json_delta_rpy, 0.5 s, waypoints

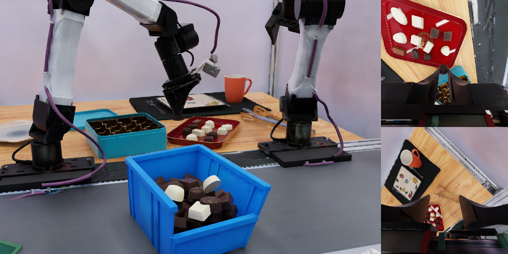R 266 -401 258, 57 -37 -74, -71 -67 -21, 84. L 161 -32 88, -14 -36 -92, -94 35 1, 24. Camera -860 203 354, 93 -24 -29, -25 -97 0

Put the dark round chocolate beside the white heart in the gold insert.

{"right": {"position": {"x": 0.1, "y": 0.0, "z": 0.6}, "rotation": {"roll": 0.0, "pitch": 0.3, "yaw": 0.1}}, "left": {"position": {"x": 3.2, "y": 56.7, "z": 19.8}, "rotation": {"roll": 1.9, "pitch": -0.5, "yaw": 26.5}, "grip": 0.21}}
